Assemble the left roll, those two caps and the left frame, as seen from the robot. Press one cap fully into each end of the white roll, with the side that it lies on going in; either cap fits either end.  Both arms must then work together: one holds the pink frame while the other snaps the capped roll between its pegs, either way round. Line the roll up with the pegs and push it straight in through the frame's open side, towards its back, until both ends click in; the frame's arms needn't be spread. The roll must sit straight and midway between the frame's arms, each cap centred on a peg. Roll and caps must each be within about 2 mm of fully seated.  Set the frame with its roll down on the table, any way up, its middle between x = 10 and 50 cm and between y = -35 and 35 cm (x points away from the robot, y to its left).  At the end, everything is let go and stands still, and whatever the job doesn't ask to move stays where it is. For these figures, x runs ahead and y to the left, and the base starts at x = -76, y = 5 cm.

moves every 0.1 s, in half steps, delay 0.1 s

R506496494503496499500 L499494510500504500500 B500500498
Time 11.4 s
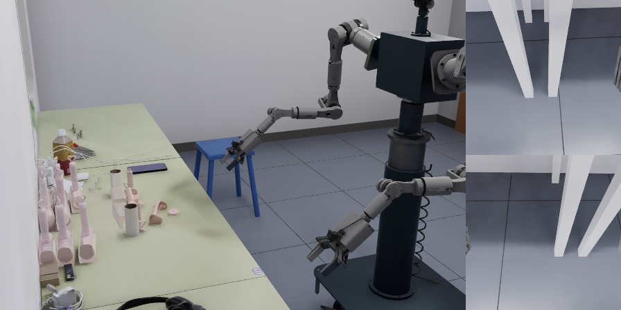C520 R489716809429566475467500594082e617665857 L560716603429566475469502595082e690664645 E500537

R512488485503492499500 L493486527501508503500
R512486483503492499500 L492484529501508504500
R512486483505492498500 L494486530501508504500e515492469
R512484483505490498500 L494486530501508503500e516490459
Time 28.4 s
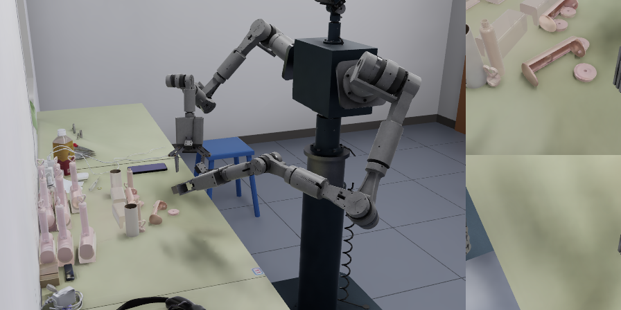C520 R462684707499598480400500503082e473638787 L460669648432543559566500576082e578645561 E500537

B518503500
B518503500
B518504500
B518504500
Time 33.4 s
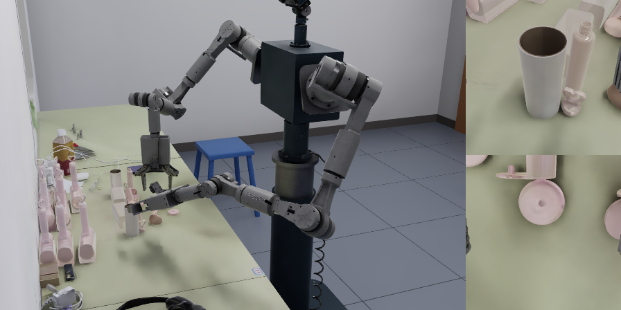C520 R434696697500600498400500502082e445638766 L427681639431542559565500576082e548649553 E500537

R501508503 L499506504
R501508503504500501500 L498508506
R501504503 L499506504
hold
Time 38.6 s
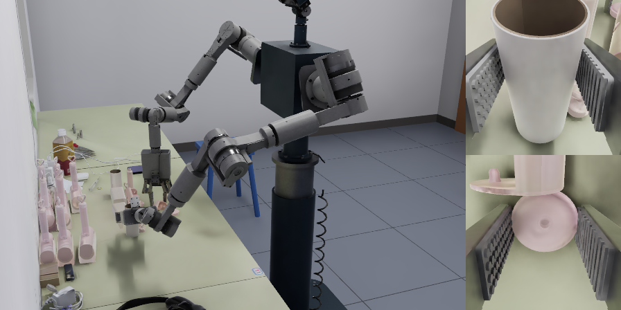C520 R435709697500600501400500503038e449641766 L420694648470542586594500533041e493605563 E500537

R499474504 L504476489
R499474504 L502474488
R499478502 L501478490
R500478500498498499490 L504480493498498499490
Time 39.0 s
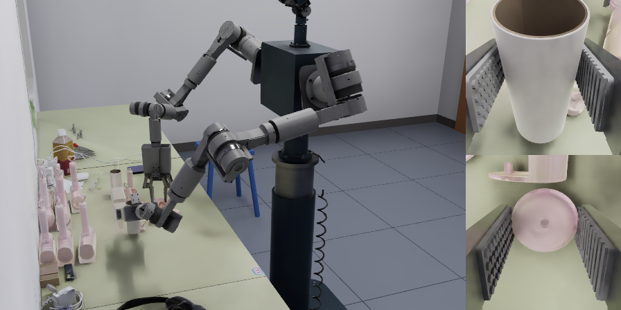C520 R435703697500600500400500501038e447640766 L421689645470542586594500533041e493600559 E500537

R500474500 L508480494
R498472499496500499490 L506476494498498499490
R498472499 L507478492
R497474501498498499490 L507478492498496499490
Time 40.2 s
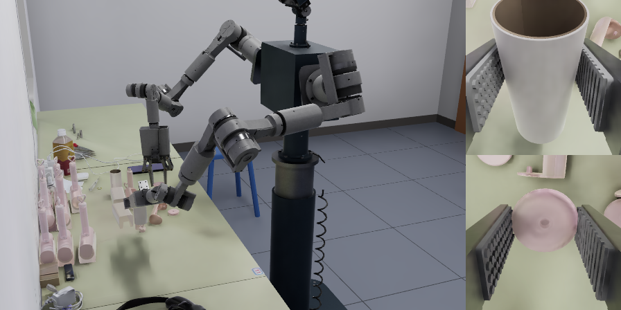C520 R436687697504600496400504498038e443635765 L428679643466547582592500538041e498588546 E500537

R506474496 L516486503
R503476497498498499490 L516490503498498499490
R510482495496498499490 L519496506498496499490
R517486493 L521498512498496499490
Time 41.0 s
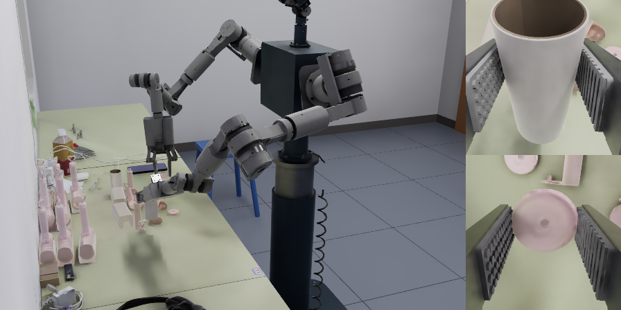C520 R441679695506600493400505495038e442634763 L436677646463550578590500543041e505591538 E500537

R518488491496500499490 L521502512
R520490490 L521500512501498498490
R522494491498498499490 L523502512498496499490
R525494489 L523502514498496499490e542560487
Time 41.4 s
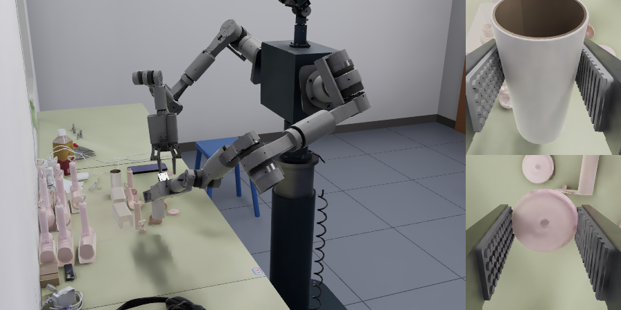C520 R445676693507599491400506494038e443634761 L441678648462551577589500545041e511599534 E500537

R527494488499498497490 L525502515
R525494488497498497490 L523502512499496497490
R525494489 L525502515
R527494490498498499490 L525502515501496498490
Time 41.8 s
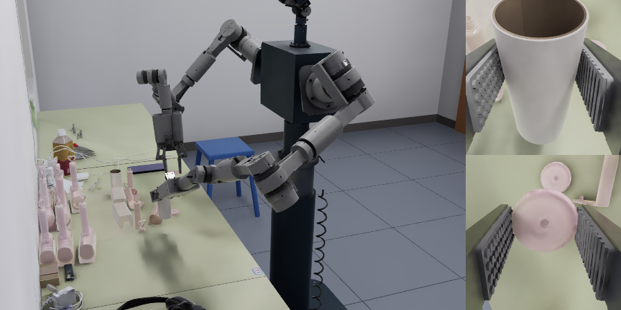C520 R451675691508599489401508493038e445635758 L446679651460553575588500547041e519610532 E500537

R522494491 L520502511
R522494493498498499490 L520500511500498500490
R524494491496498499490 L521504512498498499490
R525494488 L525502515499496497490
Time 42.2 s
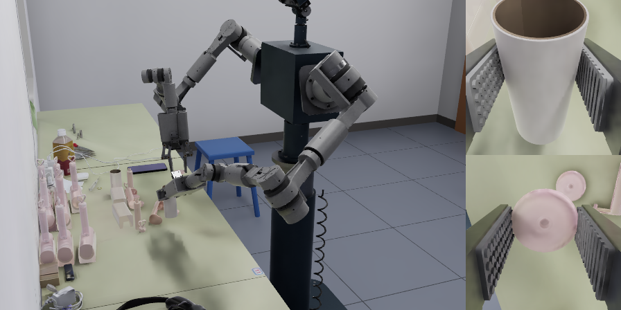C520 R455673689509599488401508491038e446635756 L450679653459554573587500549041e525618533 E500537

R525494489499498497490e498496493 L523502512
R525494489e498496495 L523502514501498498490
R525494489498498499490 L523504514499496497490
R527494490496498499490 L523502514e526538515
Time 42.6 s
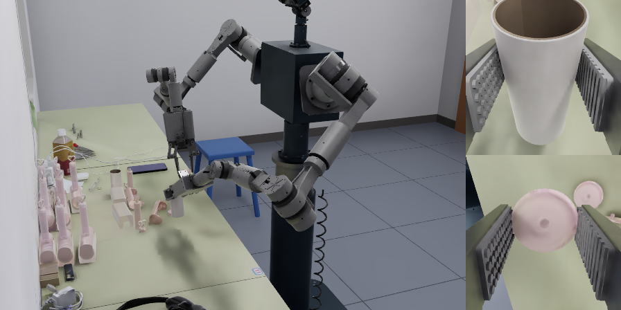C520 R461672687511599487401510490038e447635754 L455680656458556572586499551041e530625535 E500537

R522496493 L520502511498498499490
R520496490498498499490 L520504509
R523494489 L523502514500498500490
R525492489497498497490e496494492 L523504512498496499490
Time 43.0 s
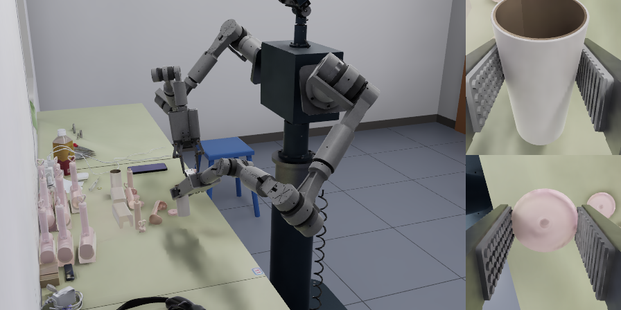C520 R466671685512598485401510488038e448636752 L459681658457557570585500552041e534631538 E500537

R527492490e493492496 L525502515499496497490
R524494491 L523502514
R525494489498498499490 L523502512498498499490
R527494488 L523504512498496499490
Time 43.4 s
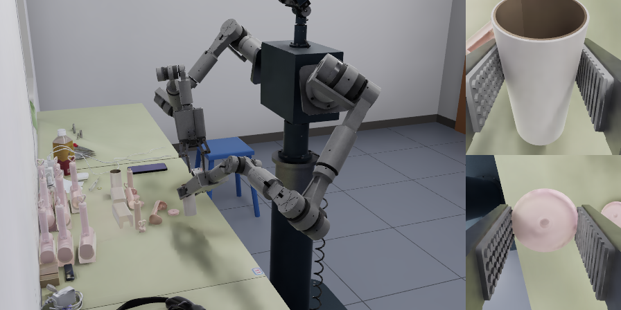C520 R471669683513598484401511487038e449635750 L464682661456558568584500554041e538637541 E500537

R522496493498498499490 L520502511
R518496491e489490501 L520504511499498497490
R518498491499498497490e485488501 L521504512497496497490
R519500494 L525502515
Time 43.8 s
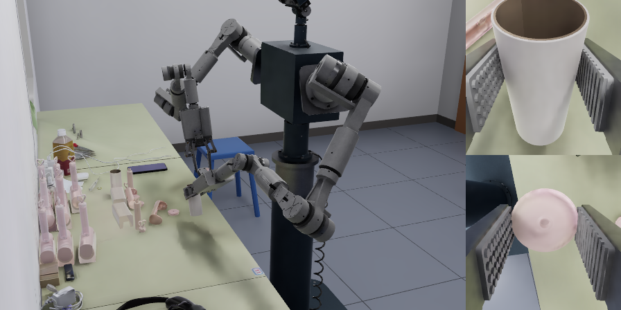C520 R477668680514597483402512486038e449634747 L469683663455560566583500556041e541641544 E500537

R520500492498500499490 L526502515500498500490
R520498490 L525504515498496499490e527530526
R520498492498498499490e490490499 L525504515
R517500493e484486503 L523502514499498497490
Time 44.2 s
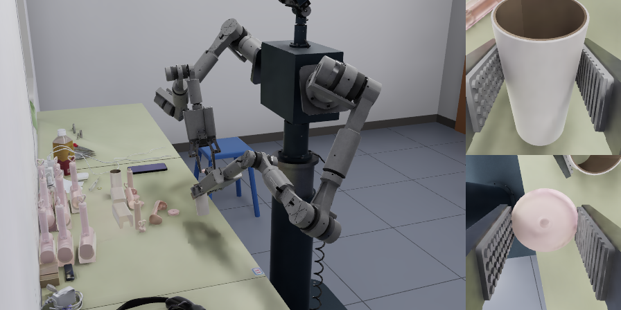C520 R481667679515597482402513485038e450634746 L474683666454561564581500558041e545646548 E500537

R507500498 L516502508
R505502498 L514500509500498500490
R505506498 L515502507e521520520
R505506498499500497490e488494511 L518502510501498498490
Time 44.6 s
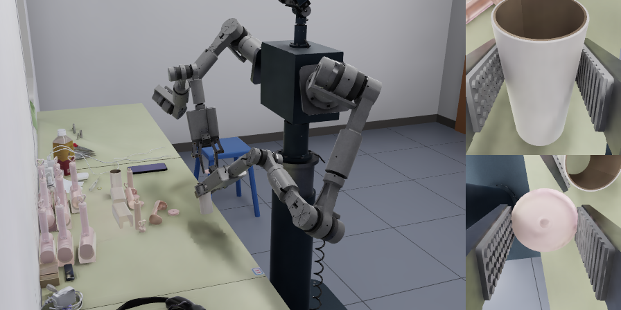C520 R482668678515597482402512484038e448632746 L477683668453562563580500560041e548649552 E500537

R503506497e484490509 L516502510
R498506499 L513502506498498499490
R501504498 L511502506
R503504499 L510500508
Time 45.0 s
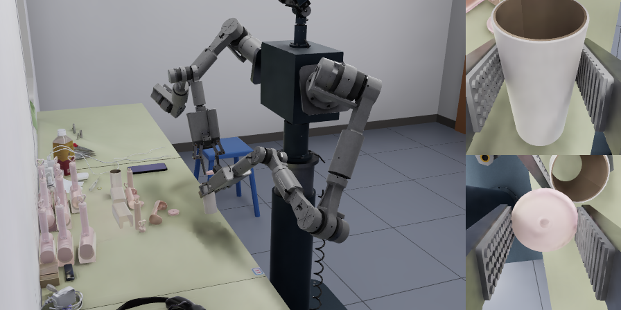C520 R483669677516597481402513484038e447631747 L480684669452563562579500561041e551652555 E500537

R503504499e488490504 L509502505
R503504499e485488506 L509502505498498499490e518514517
R500504500 L509500505e518516521
R502504501 L508500507
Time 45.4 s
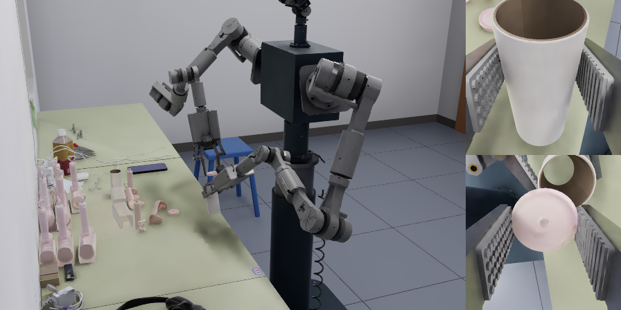C520 R484669677516597481402513484038e445630747 L482684670453564561579500561041e553653557 E500537

R503504499 L507500504
R503504499 L509500503
R503504499e488490504 L509502505500498500490
R501504498e486488504 L507502504e515512518
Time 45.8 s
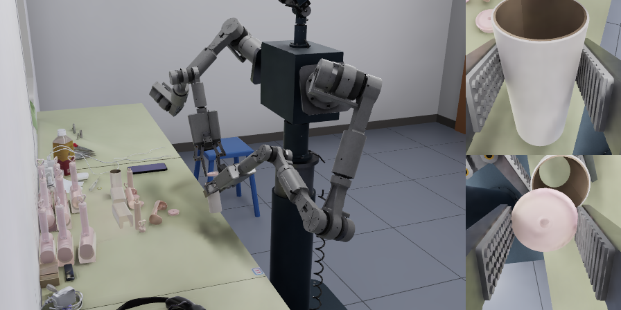C520 R485670677516597481402513484038e445629748 L483684671452564560578501562041e555655559 E500537

R500504500 L509500505
L509500505499498497490
R501502498 L506502502
L503500503
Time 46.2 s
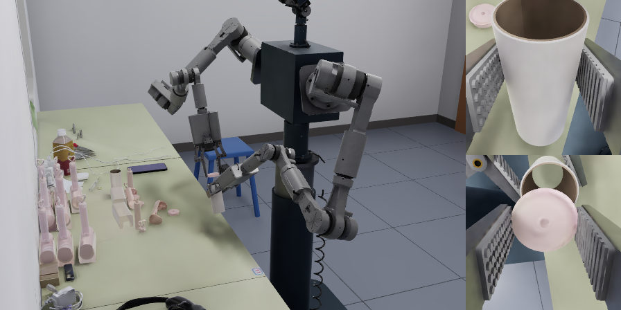C520 R485671677516597481402513484038e444628748 L485685672452565559578500563041e558656562 E500537

Le509504505
Le509504505
hold
hold
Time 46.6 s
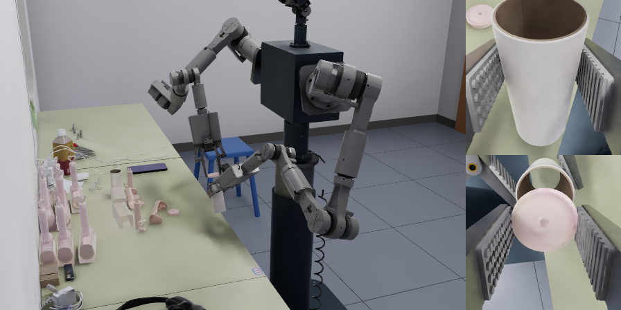C520 R485671677516597481402513484038e444628748 L486685672452565559578500563041e559657563 E500537

hold
R502508494
R505512487
R505514487
R504514489
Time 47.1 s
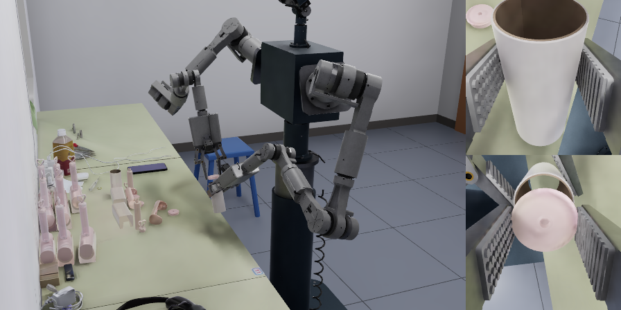C520 R485672675516597481402513485038e444628747 L486685672452565559578500563041e559657563 E500537

R504514493
R504516495e492494504
R503516497e491494508
R500516500
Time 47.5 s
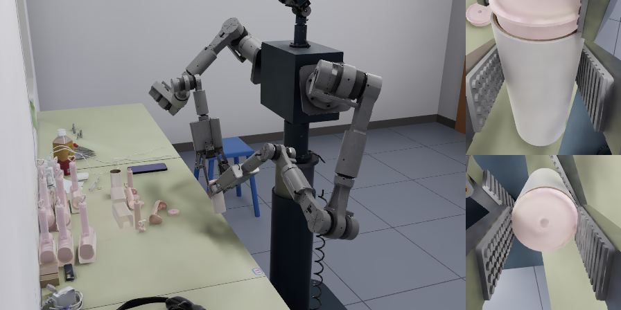C520 R486675673516597481402513484038e445629747 L486685672453565559578500563041e559657563 E500537

R501510498
hold
R499502502500500500514
R500500500500500500513
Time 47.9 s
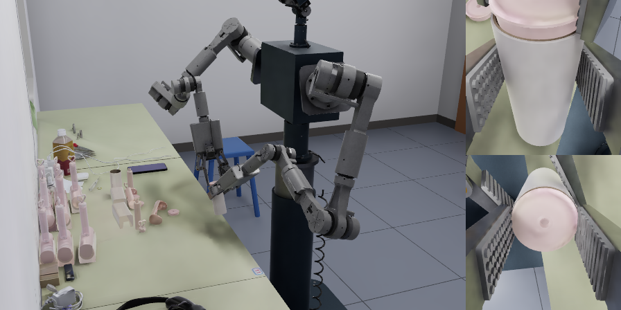C520 R486677673516597481402513484038e445629747 L487686672453566559578500563041e559657563 E500537

R500502500500500500511
hold
hold
hold
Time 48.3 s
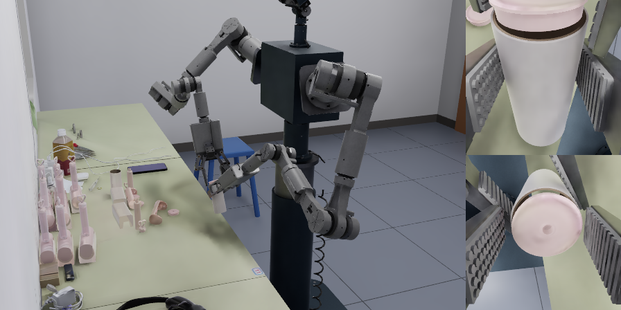C520 R486677673516597481402513484048e445629747 L486685672452565559578500563041e559657563 E500537

hold
R499488502
R497478503
R495474502
R496474501
R496486499500500500491
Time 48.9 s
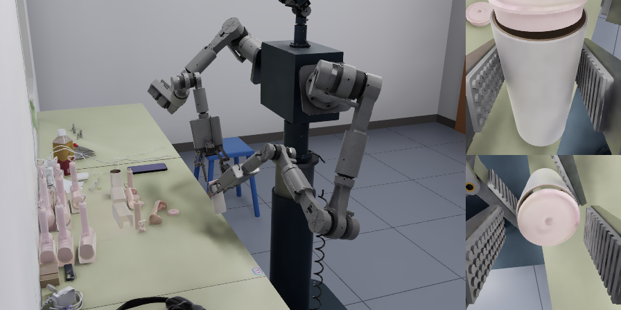C520 R486673673516597481402513484048e444627747 L486685672452565559578500563041e559657563 E500537

R498498499500500500491e491490501
R500500500500500500482e490492503
R498500499499500502482
R500500500500500500483
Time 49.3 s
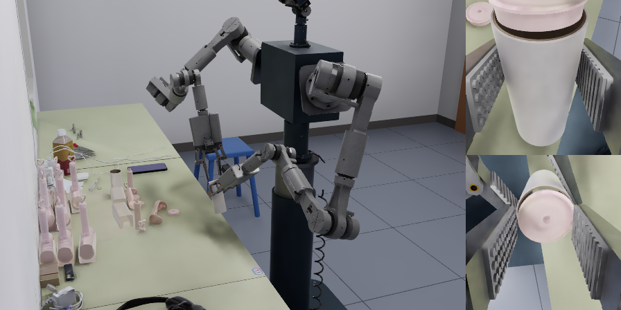C520 R485671673516597481402513484029e442625746 L486685672452565559578500563041e559657563 E500537

R500500500500500500494
hold
hold
hold
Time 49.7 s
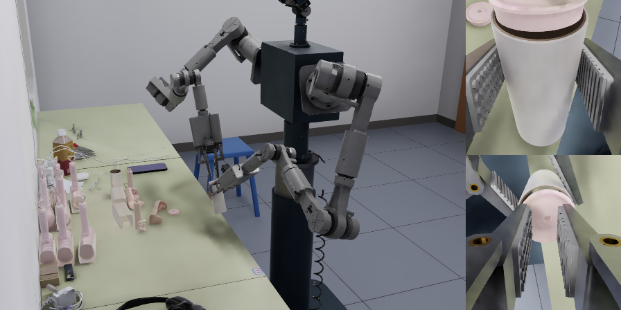C520 R485671673516597481402513484016e442625746 L486685672452565559578500563041e559657563 E500537

R501508498
R501512498
R503512499
R503512499
R503510499
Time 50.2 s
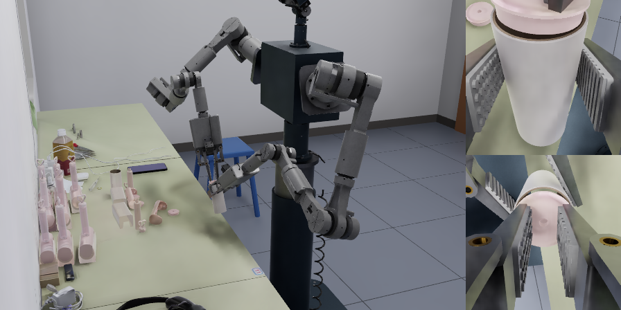C520 R485673673516597481402513484016e443626747 L486685672452565559578500563041e559657563 E500537

R503510499
R501510498
R501510498e492494504
R503510499e492492504
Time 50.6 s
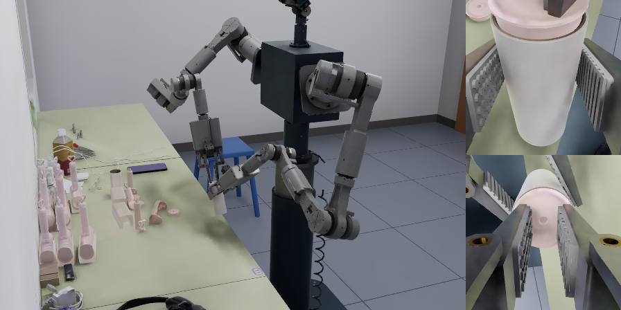C520 R486675672516597480402513484016e443626747 L487686672453566558578500563041e559657563 E500537

R500508500
R500508500
R500510500
R500510500
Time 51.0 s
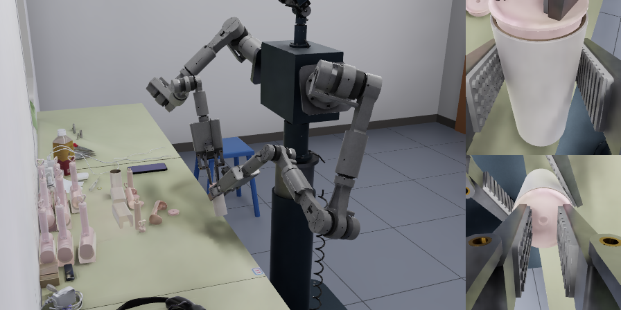C520 R486676672516597480402513484016e442626747 L487687671453567558578500563041e559657563 E500537

R502510501
R503512499
R501510498
R500506500
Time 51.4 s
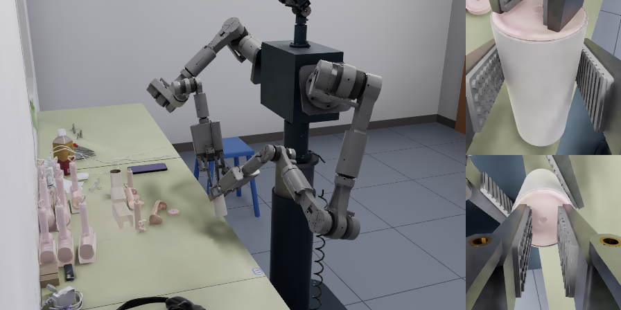C520 R486678672516597480402513484016e443626748 L487688671453567558578500563041e559657563 E500537

R499504502e493494502
Re493494502
R499502502
hold
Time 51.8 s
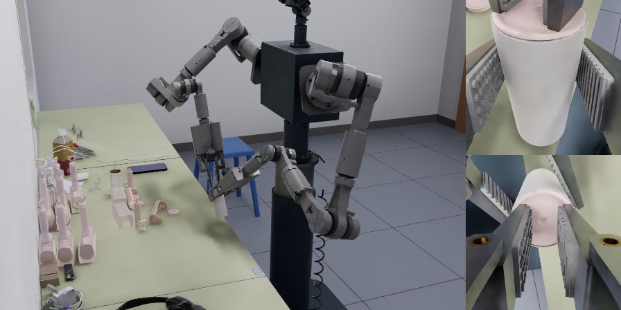C520 R486678671516597480402513483016e442625748 L487688671453567557578500563041e559657563 E500537

hold
R499504502
R499504502
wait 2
R496492505
R493480508
R491476508
R491476508
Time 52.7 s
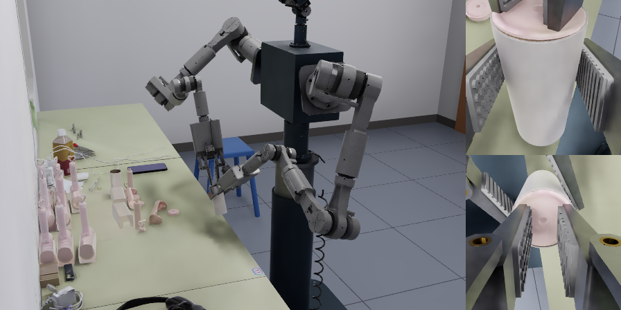C520 R486675672516597480402513483016e441624747 L486686672453565559578500563041e559657563 E500537

R492476506 L501504498
R492476506 L501506496
R484486509501500503511 L501504498
R477496513503500503511
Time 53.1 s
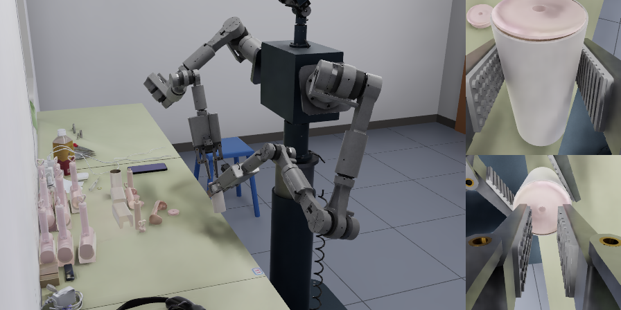C520 R484671674516597481402513483017e439622748 L486685672452565559578500563041e559657563 E500537

R476500515503500503508
R476500515503500503500
R481500513e484484509
R480506510504500501514e485486512
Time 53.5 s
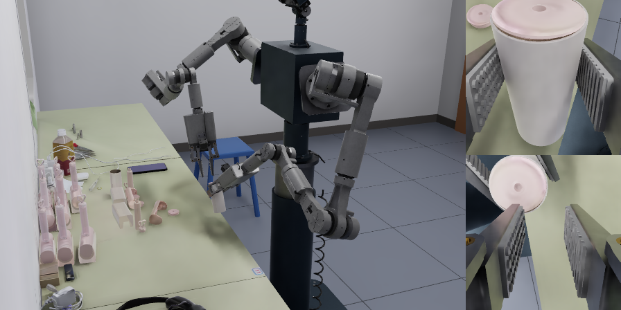C520 R479671677514598483402511484025e437620750 L486685672452565559578500563041e559657563 E500537

R477512511505500504514
R477514511503500503510
R479514512
R478514514503500503500
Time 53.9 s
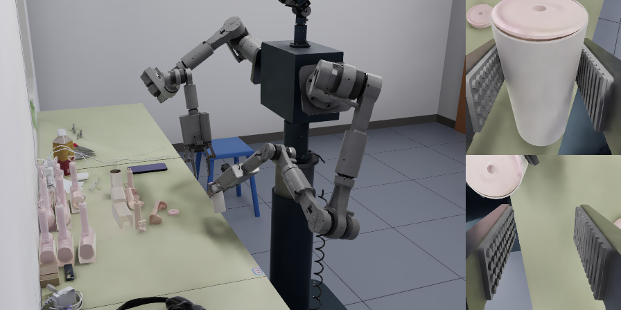C520 R475672680513598486402510484037e435618752 L486685672452565559578500563041e559657563 E500537

R477514513
R479512512503500503500
R479514512505500504513
R480516510503500503513
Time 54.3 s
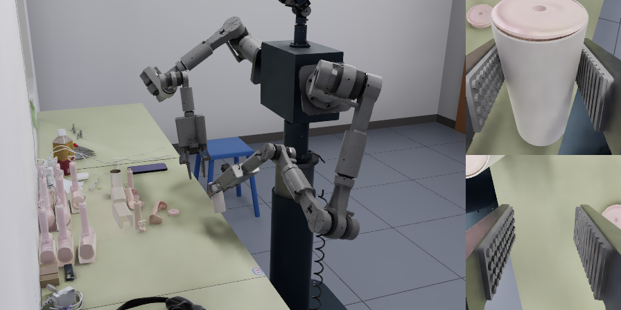C520 R470675682510599488402509485038e434618755 L486685672452565559578500563041e559657563 E500537

R478516509503500503511
R477516511
R479514512503500503500
R478516514
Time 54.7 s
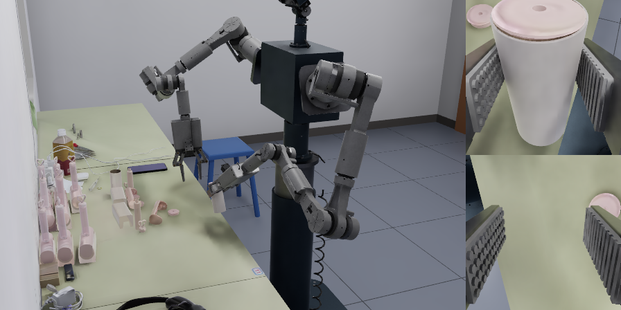C520 R466678684508599490401507485048e433618757 L486685672452565559578500563041e559657563 E500537

R480514510504500501500
R481518506504500501505e494494504
R482520502503500503505
R480520504505500504505
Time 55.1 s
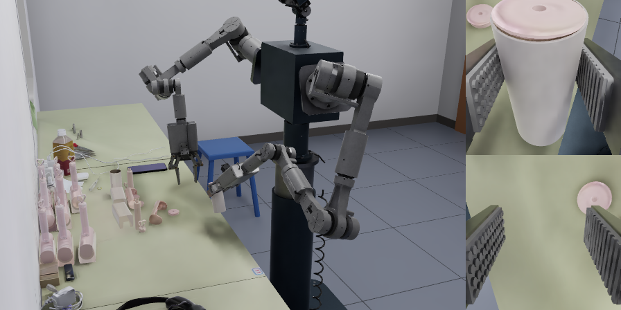C520 R461682686507600493401506485049e432617759 L486685672452565559578500563041e559657563 E500537

R482520502
R483522501503500503500
R483520501
R486516504503500503500
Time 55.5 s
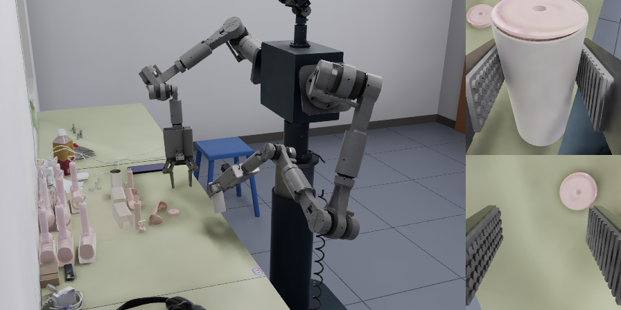C520 R457686687504600496401504485051e432617759 L486685672452565559578500563041e559657563 E500537

R489516501
R491516497
R491514497502500501500
R492512499
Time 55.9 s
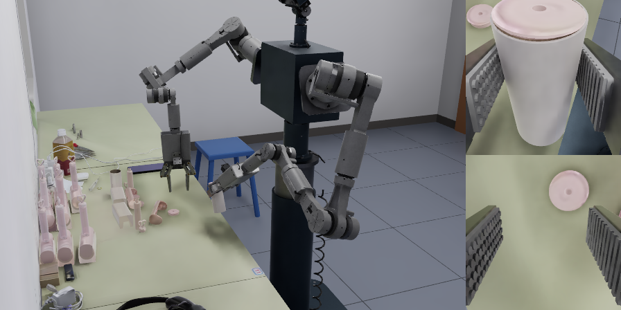C520 R454690687503600497401503486051e432618759 L486685672452565559578500563041e559657563 E500537

R494512498501500503500
R494512498
R494510498502500501500
R494508498
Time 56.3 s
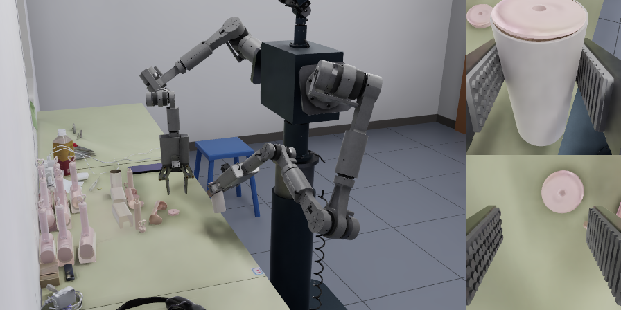C520 R453692686502600498401502486051e433618758 L486685672452565559578500563041e559657563 E500537

R496508499
R496508499502498501500
R494508498
R494508498501500503500
